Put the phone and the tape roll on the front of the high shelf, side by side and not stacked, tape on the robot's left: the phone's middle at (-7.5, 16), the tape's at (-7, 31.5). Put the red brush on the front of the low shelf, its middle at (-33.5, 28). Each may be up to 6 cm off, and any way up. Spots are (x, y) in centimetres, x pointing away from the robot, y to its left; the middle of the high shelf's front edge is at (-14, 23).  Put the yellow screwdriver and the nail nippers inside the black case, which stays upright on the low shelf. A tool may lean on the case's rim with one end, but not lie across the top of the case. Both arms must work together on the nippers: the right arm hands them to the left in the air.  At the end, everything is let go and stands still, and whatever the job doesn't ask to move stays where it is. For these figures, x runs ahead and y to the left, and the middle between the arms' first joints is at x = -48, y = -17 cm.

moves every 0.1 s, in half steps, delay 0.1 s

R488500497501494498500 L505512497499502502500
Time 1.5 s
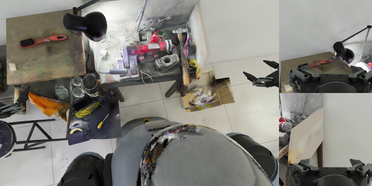C579 R619669315462560571588499548103e631637173 L401628288530527592595499469104e421637144

R477500492501486496500 L509524492496506505500
R447500483504470493495e515454500 L521556483493514510493e508464486
R424500476505458489495e521446506 L529578477492518514493e511460484
R400504465504446487492 L534608468487522517487
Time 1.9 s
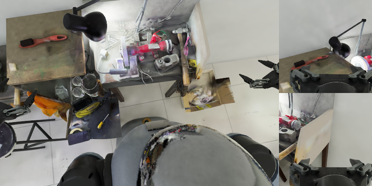C579 R611669312454559566580495560101e632633174 L405635286535531588592505462101e421635143

R390502463507438483494 L541618466488526521491
R386502461507436483492 L543624464486528521487
R384502461507436483494 L546622463486528521491
R384500461509436484492 L550622469486526521487
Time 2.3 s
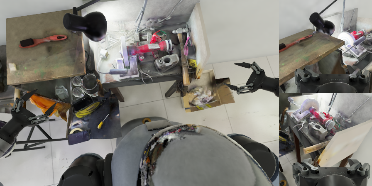C579 R589669304436563544546484588092e639627182 L413660279544545577582515445086e422630142

R384500461509434484495 L554620472488526521491
R389502464509436482493 L561618476488528520487
R395504468511436482495 L562618478486526519491
R400504472516438482493 L566618481486526519487
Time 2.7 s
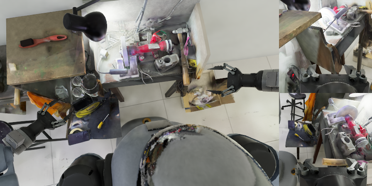C579 R567670297430569517500476597084e649623200 L423685273549560564567521429072e419628143

R405508475516440482495 L569616482487526517491
R410510481518440480493 L571614485487524515487
R416512487522440479495 L572614487489522516491
R422512490524442480494 L572614489489522516487
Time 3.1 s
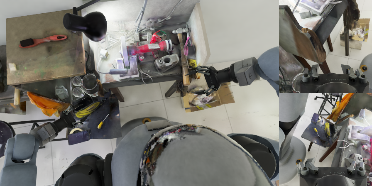C579 R548672293438578497456468584077e655617228 L435710270549572549551522417058e410626150

R427514494526444480500 L572614489487524515491
R433516502528444481495 L571614491487524517487
R438518505530446482500 L567616490489522518491
R444518513533448480495 L557602489490518514489
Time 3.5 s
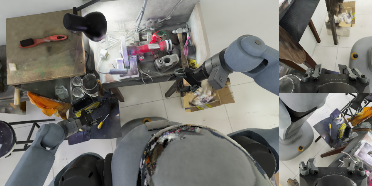C579 R534676292452587491423463552071e650610258 L449734268546582535534520408043e395628165

R448520514537448481500 L546590490490516514493
R453522520538448482500 L528562496493512510494
R457524521538448484500 L517538499496508507500
R460526522538450484500 L505518504
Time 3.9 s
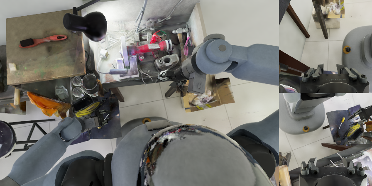C579 R524680296467594501406467510067e637603281 L458750266542587525523517404034e384632185

R461528520540450482500 L501504504
R459528520540450482494 L497502503
R462528518538450482494
R467526515533454485494
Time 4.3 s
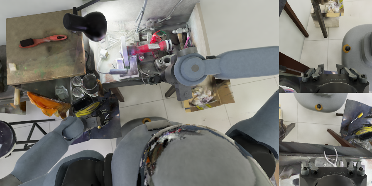C579 R516685303475595519407482468065e623599296 L459751266542587525522517404033e384634186

R471524513529460485500
R481518507520474489500
R489512503512484493500e468482516
R495506503505492497500e484484504
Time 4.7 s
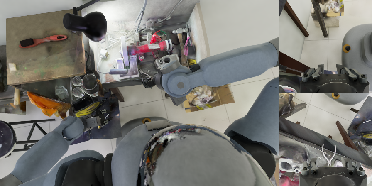C579 R510689305477592531417498444061e612597303 L458751266541588525522517404033e385634186

hold
hold
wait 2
R499510502
R499520502
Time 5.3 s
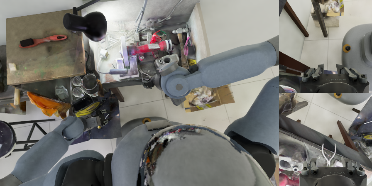C579 R510690306477592532418499442060e611596304 L458751266541588525522517404033e385634186

R498540499
R496552501
R496548501500500500495
R495538505500502500495
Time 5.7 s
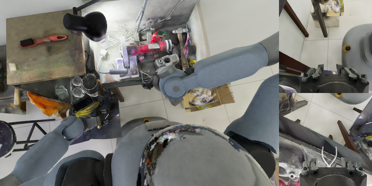C579 R509697307476592532418499442060e609599306 L458751266541588525522517404033e385634186

R495528505
R496522507
R497512503500500500460
R500506500500500500460
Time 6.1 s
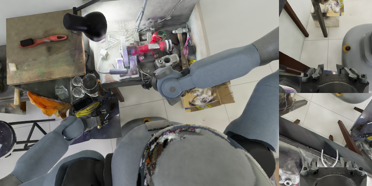C579 R508702308477592533418499443051e607602307 L458751266541588525522517404033e385634186

R498502499500500500460
R501502498498500499462
R501502498498500499462
R501502498500500500462
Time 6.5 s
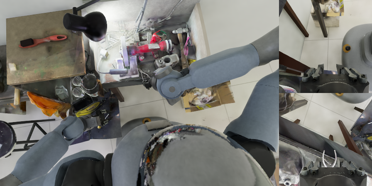C579 R508702308477592533418500443038e607603308 L458751266541588525522517404033e385634186

hold
hold
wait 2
R502488494
R505474489
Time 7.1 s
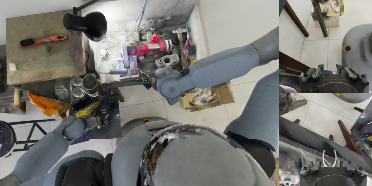C579 R508702308477592532418500443038e608602307 L458751266541588525522517404033e385634186

R510452478496498505490
R515438471493496510490
R531466442480490528490
R544498417468486541490
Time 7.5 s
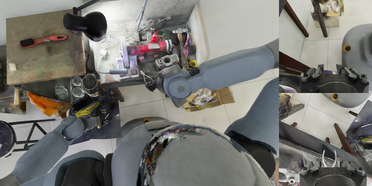C579 R511695301470592526420491441038e617601300 L458751266541588525522517404033e385634186

R554536411465482534490
R541550422473476528490
R521576450491466510490
R503598474505460495490
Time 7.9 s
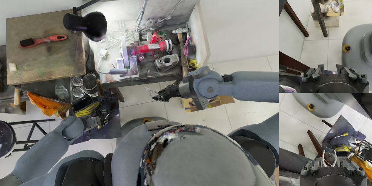C579 R519702285448586501437463432038e641611277 L458751266541588525522517404033e385634186

R480612488519450485490e418512614
R473622499529446479490e379510640
R466624503531444478490 L510500503
R467626505531446478490 L521502508
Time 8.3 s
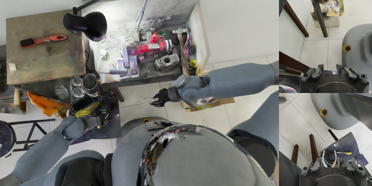C579 R515725282458591497463480409038e625615295 L458752266541588525522517404033e385636186

R467626507533446478490e324526600 L549506518
R467626505531446478490e304522584 L571508527
R472612511531450480490 L599510539
R473602513528456483490 L612512546
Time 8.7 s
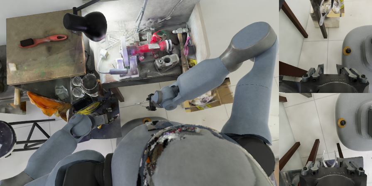C579 R508750282473596505501505400038e591622314 L468755269540588524522516404033e390648185

R481570507518470488490e384522513 L606508543
R485544508512482493490e413504506 L585510537
R492516514509492496490 L554508524
R495504511 L535506514
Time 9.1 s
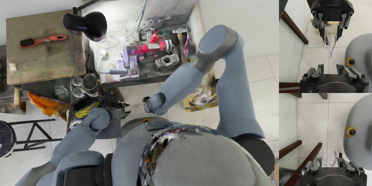C579 R505763282479597511521516403038e570627317 L487757277541588525522517404033e400668189

R496498505 L512504508e518518497
R497498503 L505500504e512510493
R497498503
R497498503
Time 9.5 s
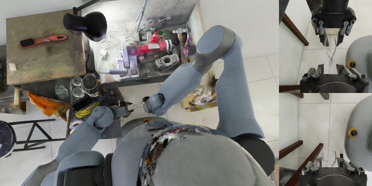C579 R505763283479597512521516404038e569627317 L490757278541588525522517404033e404673190

R497498503
R497498503
R497498503
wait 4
L504510499
L508520502501498498500
L515538504499498498494
L521550506499498498494
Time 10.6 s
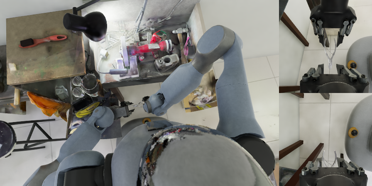C579 R505763283479597512521517404038e569627317 L491760279542587525523517404032e405674189

L518542509500498500495e539534494
L510530507e536528491
L505514504498498499473
L498508499498500499473
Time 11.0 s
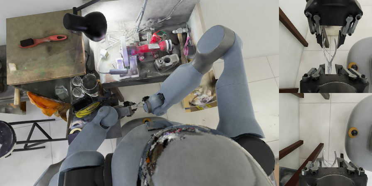C579 R505763283479597512521517404038e569627317 L495767280542587526523517404022e412680189

L498504501500500500483
L499504498500500500489e505502495
L499504498500500500489
L499504496498500499489
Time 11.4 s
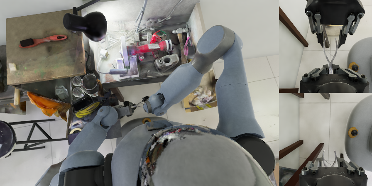C579 R505763283479597512521517404038e569627317 L495767281542587526524517404012e412680188

L499504496
L499502498
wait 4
R500502500500500500518
R500502500500500500518
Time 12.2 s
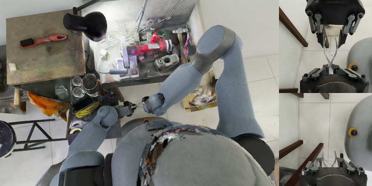C579 R505763283479597512521516404038e569627317 L495767280543587526524517404012e413680188

R502490501500500500516
R506478493498498499505 L501496504
R516450488 L489498503501498502490e513502483
R525428484 L477502500e512498479
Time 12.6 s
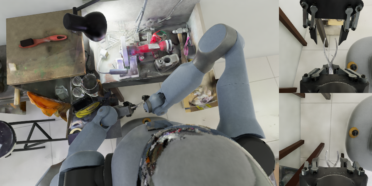C579 R506760284479597513522517404054e571624317 L494768280542587525524516404012e412680188

R542424485 L450510494501494504490
R554432486e540424497 L417520491500492508490
R549454487e526438495 L388530485499490512490
R532472488 L374534483499488512490
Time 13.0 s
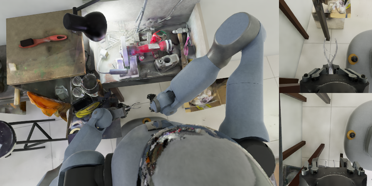C579 R513746283478597513522517404054e578612317 L482771278537589526527517405012e411676183

R518490488 L367536479498488514490e481460465
R509496492 L364536480498488514490e486464469
R504500493 L366536481498488514490
R502500494 L364538480498488514490
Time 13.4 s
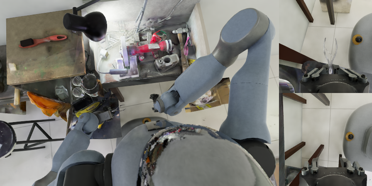C579 R516743283479597512522517404054e580607317 L455778274526592528533518407012e407669177

R502502492e489494501 L366538487498490514490
R502502492e489494501 L364538495498490514490
R504500495 L366536512500488515490
L367536521499490516490
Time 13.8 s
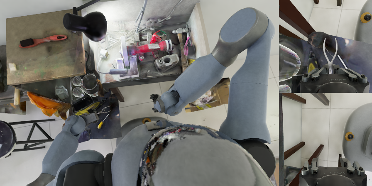C579 R516744282479597512522517404054e579607317 L429786272515595528538520410012e404665177

L370534540499492516490
L369534550499492516490
L385532546498492514490
L399528540499492512490
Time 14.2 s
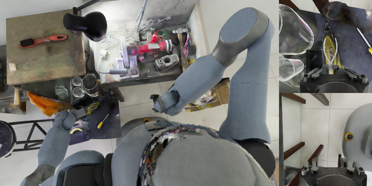C579 R517744282479597512522516404054e579607317 L404793279503596527540524412012e402668184

L435520531500496508490
L459512520
L485506510
L494502507
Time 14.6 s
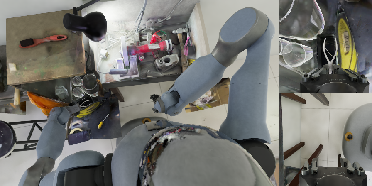C579 R517744282479597512522516404054e579607317 L391797283498596526541525412012e402671190

L502500507
L502498507
L502498507
L502498507
L501498504
